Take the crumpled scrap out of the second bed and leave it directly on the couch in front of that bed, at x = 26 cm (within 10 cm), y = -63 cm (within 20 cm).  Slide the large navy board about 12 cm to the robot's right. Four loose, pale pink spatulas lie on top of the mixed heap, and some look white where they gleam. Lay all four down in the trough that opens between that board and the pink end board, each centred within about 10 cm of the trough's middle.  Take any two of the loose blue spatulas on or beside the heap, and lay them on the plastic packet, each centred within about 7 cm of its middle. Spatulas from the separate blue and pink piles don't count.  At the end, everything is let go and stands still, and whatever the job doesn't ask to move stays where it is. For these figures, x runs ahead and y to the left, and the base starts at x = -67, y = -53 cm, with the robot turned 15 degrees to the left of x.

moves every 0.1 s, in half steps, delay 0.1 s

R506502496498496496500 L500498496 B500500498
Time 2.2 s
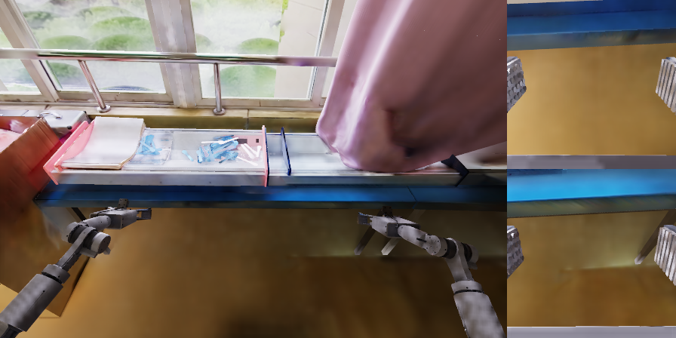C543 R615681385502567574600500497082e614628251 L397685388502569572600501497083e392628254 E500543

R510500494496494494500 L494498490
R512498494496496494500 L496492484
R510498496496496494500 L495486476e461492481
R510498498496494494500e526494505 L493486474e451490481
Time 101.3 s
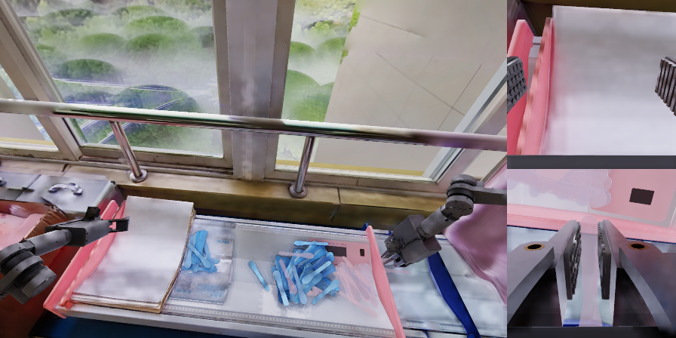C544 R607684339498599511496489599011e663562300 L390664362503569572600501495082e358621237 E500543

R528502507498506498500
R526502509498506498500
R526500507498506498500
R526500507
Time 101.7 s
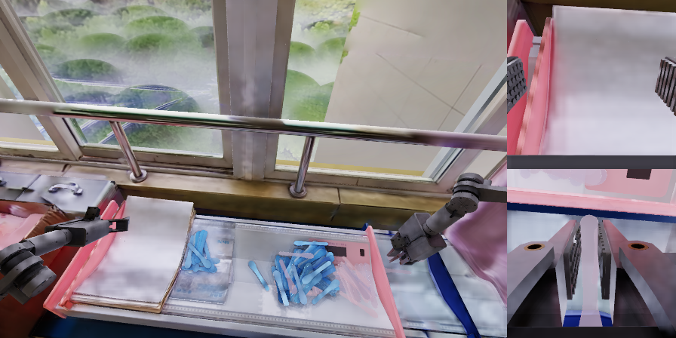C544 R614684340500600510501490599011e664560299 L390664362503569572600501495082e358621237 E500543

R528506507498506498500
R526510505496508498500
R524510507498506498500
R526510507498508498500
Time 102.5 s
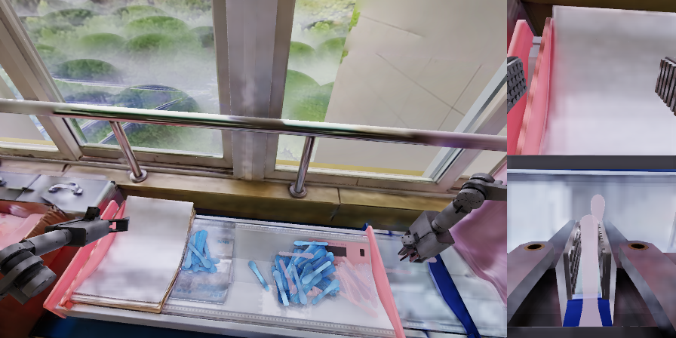C544 R625689343503600507508492599011e665561298 L390664362503569572600501495082e358621237 E500543

R516524501
R514522501498502500500
R510524502
R506526502
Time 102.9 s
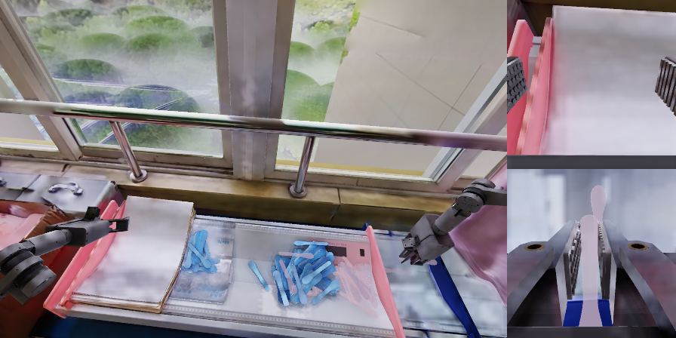C544 R628694343503600507509493599011e664564297 L390664362503569572600501495082e358621237 E500543

R506528498
R506528498
R506526498
R504528500
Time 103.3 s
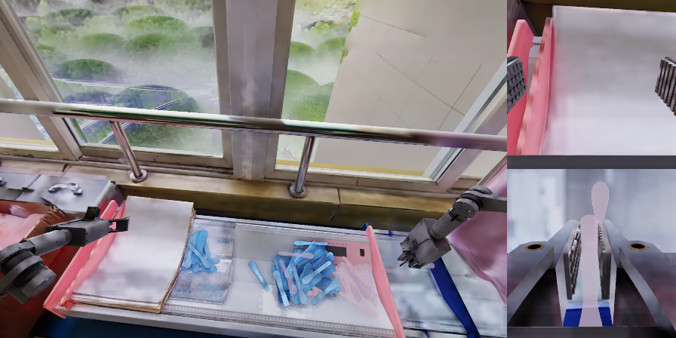C544 R629699343503600506509493599011e663568297 L390664362503569572600501495082e358621237 E500543

R504528500
R504528498e496526490
R504528498e495528488
R504528498
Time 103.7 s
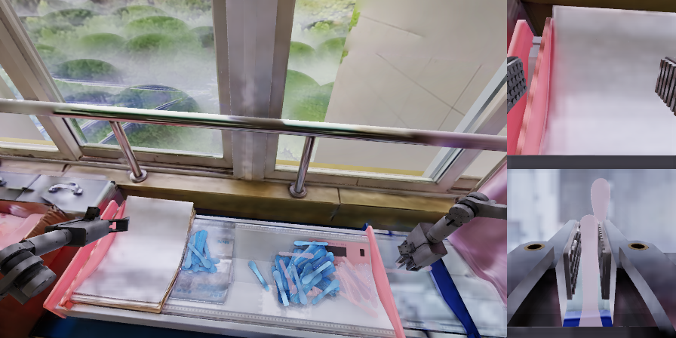C544 R630705343502600507509493599011e662572296 L390664362503569572600501495082e358621237 E500543

R504528498
R504526498
R504524500
R502522500
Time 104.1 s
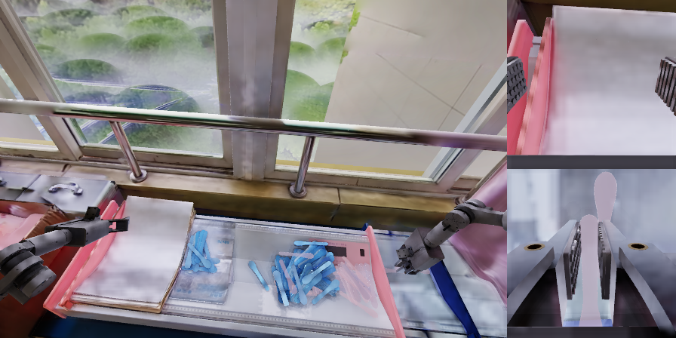C544 R631710343503600506509493599011e660577295 L390664362503569572600501495082e358621237 E500543

R502520498
R502518498
R502514500
R502512500
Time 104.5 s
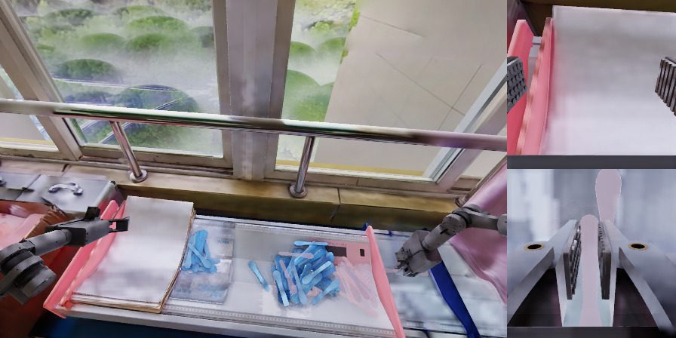C544 R631714343503600506509493599011e658580295 L390664362503569572600501495082e358621237 E500543

R502514500
R502514500
R500512498
R500510498
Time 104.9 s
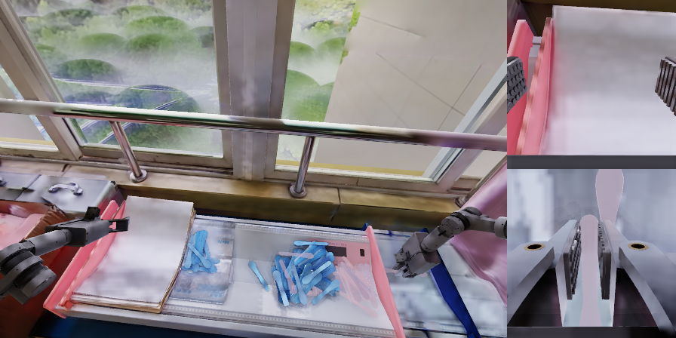C544 R632717343503600506509493599011e657582294 L390664362503569572600501495082e358621237 E500543

R502510500
R502510500
R500508500
R500510500
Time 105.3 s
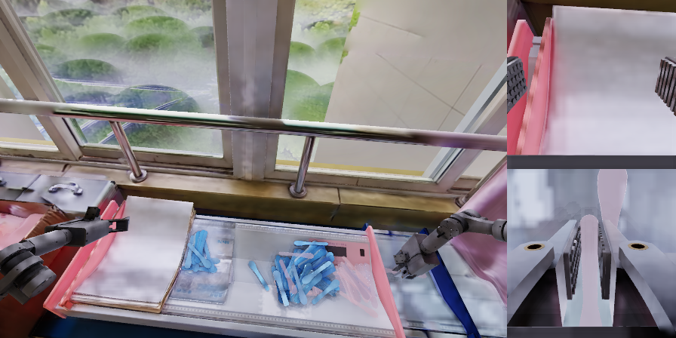C544 R632719343503600506509493599011e657583294 L390664362503569572600501495082e358621237 E500543

R502510500
R502510498
R502510500
R500510500
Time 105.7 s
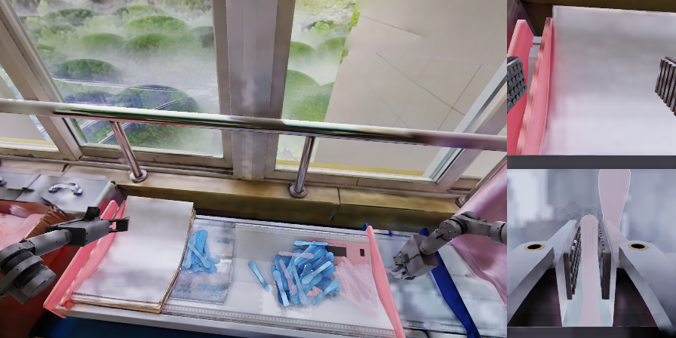C544 R633721343503600507509493599011e656585294 L390664362503569572600501495082e358621237 E500543

R500508500
R500504500
hold
hold
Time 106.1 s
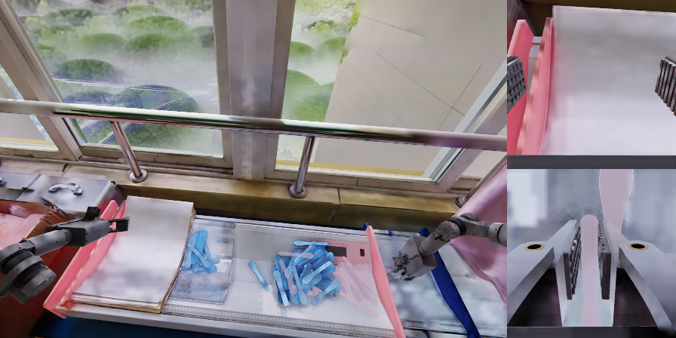C544 R633722343503600506509493599011e655586294 L390664362503569572600501495082e358621237 E500543

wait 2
R500502500500500500519
R500502500500500500519
R500500500500500500513
hold
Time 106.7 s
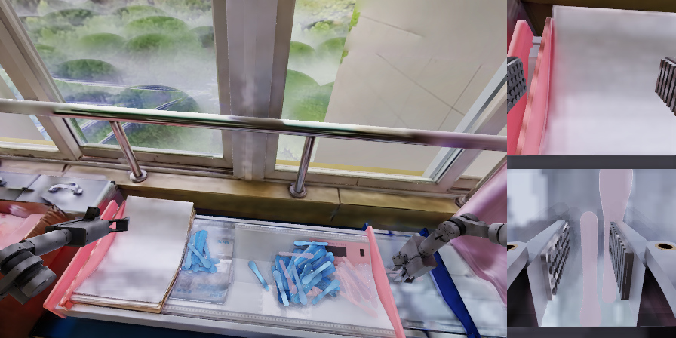C544 R633722343503600507509493599028e655586294 L390664362503569572600501495082e358621237 E500543

hold
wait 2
R494484500
R488466501
R478432503
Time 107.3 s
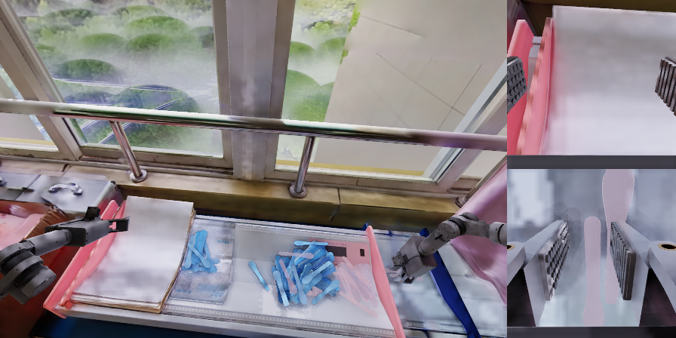C544 R631720342502600506509494599029e656584294 L390664362503569572600501495082e358621237 E500543

R468404505
R466396507
R464396508
R454408510
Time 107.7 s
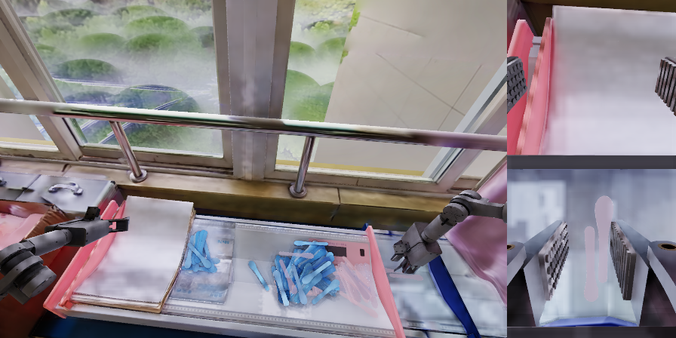C544 R623697343502600506510494599029e661571297 L390664362503569572600501495082e358621237 E500543

R442418513e501474514
R452452508e496496508
R466482506
R474492503
